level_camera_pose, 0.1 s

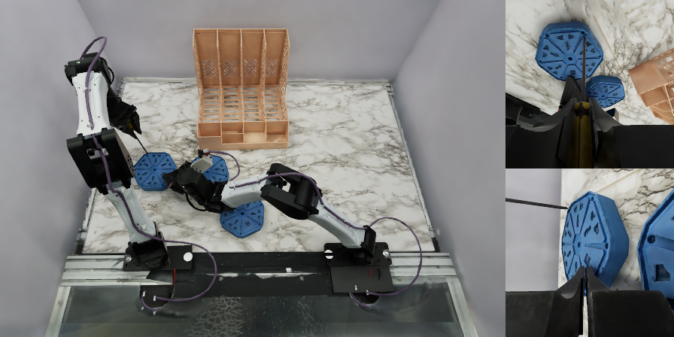R -253 923 474, -63 33 70, 52 85 6, 0. L -339 785 554, 3 100 7, 51 -7 86, 17. Camera 967, 3 88 48, 100 -3 0
R437731368437533570552585506000 L415696388503600507551493586017

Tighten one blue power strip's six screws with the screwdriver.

R437732368438535570554584506000 L415696388503600506549493587000
